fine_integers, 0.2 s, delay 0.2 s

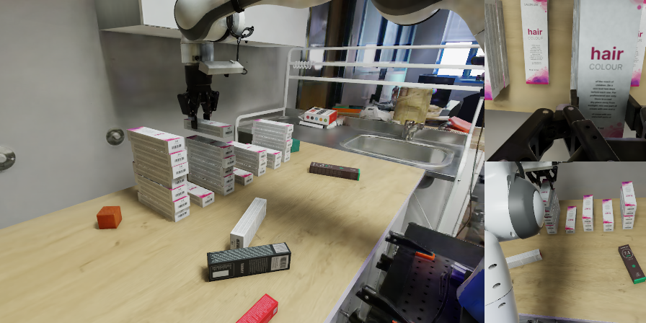R 735 77 194, 0 -1 -100, -4 100 -1, 46. Camera 135 569 365, 62 -70 -35, -75 -66 2
73452,7711,19426,-597,31403,-131,4611

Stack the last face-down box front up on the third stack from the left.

73460,7668,17508,-626,31406,-76,636
